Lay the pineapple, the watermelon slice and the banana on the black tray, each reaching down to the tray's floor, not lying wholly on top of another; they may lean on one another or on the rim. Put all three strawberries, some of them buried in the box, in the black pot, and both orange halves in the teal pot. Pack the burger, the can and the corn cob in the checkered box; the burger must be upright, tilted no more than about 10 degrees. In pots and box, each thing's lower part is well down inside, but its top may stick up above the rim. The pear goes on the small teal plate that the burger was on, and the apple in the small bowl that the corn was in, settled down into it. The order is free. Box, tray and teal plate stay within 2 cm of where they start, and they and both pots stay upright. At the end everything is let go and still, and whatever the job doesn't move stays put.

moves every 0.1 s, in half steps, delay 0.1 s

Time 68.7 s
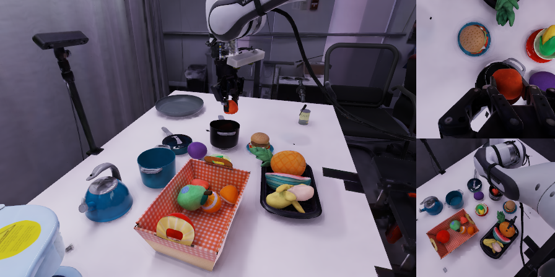C529 R518585450514599490425504434040e596487380

R477604512494500504490
R476584496496496505490
R474564489498496505490
R474544491499496508490
R473530492500496509490
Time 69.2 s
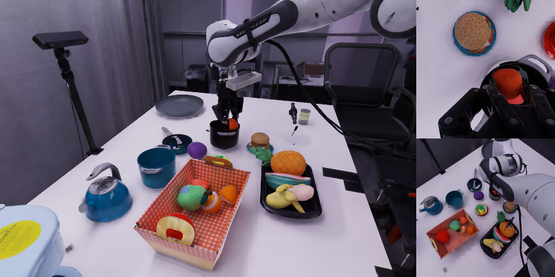C529 R519603453516598486424503435040e594502385

R472516494500496509490
R472508494500496509490
R472504494500496509490
R474502495500496509490
R475502493500496509490
R475504493500496509490
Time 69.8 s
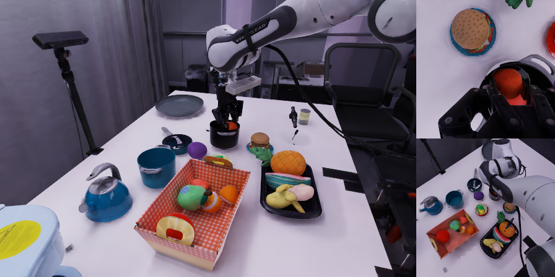C529 R519606453515598487424503435040e594503385

R481504494499496506490
R491504496
hold
R503500503
R503500503
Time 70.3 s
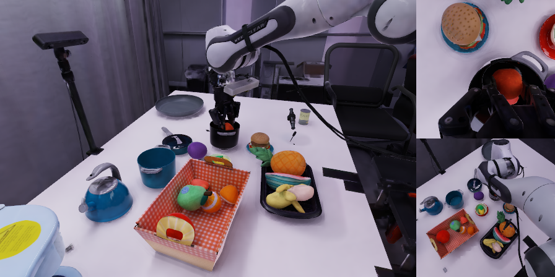C529 R515606451512598486425500434040e593504385

hold
hold
hold
hold
R500500500500500500521
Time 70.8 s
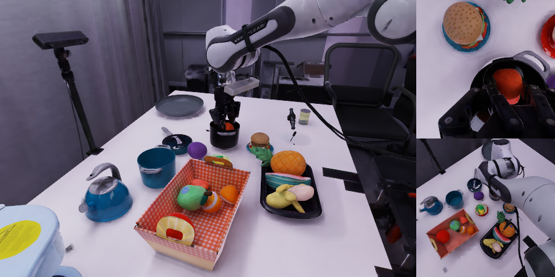C529 R516606452512598487425500434040e593504384

R502500501500500500521
R502500501500500500521
R502500501500500500514
R500500500500500500505
hold
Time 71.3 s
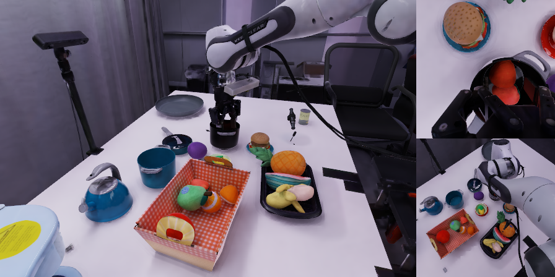C529 R516606452512598487425500434061e593504384

hold
hold
hold
hold
hold
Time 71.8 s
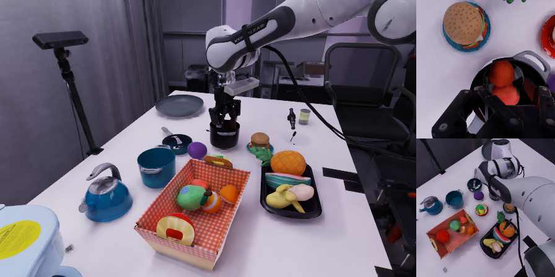C529 R516606452512598487425500434061e593504384

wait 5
R499482502
R497466503
R493436501503500499500
R492408494
R492404468504500495500
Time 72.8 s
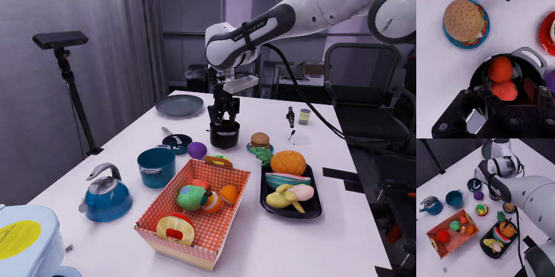C529 R514603453510599488425500434061e593502384

R493408442508500492500
R496428415509502489500
R500446395511502485500
R502460381513502486500
R502468376516502488500
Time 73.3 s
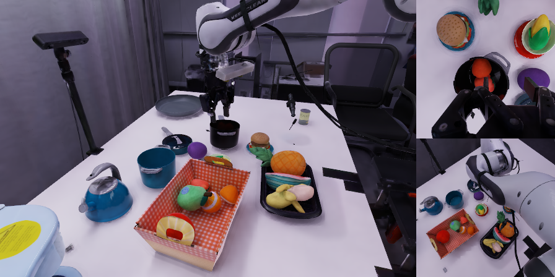C529 R507590442511599492426503433061e592492377

R501470363518502488500
R501470354518502488500
R500468345520502489500
R499466342522502490500
R497470343522502490500
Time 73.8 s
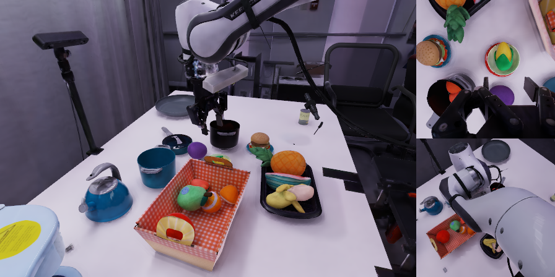C529 R500587415517599501427513433061e589481362

R496476345522502490500
R494486349522502490500
R493496353524502491500
R492506359522502490500
R492510365522502490500
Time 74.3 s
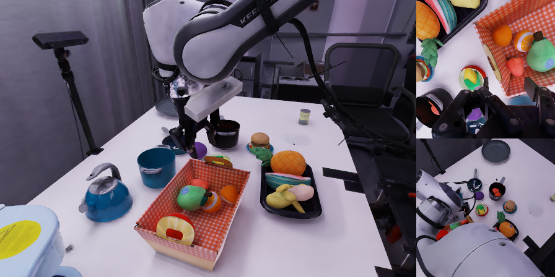C529 R494586383521597512429524434061e588476346

R496512391519502491500
R496516415517502490500
R499512452515502491500
R499506478511504494500
R501500498509504495500
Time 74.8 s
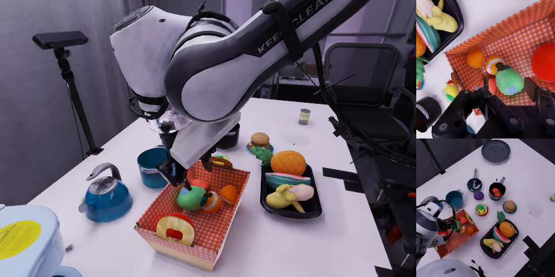C529 R491589361523595520430531435061e586478336

R502494510509504495500
R503490512507504494500
R504490511507504494500
R505492509506502496500
R505492509506502496500
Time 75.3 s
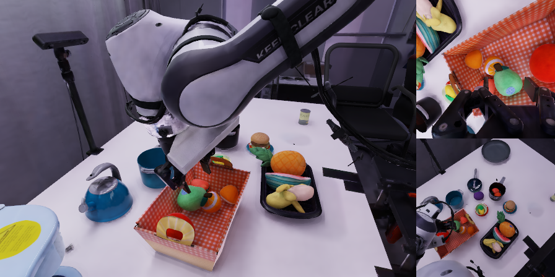C529 R491590361524595521430532436061e585479335

R504494506506502496500
R501496503
hold
R500502496
R500502496
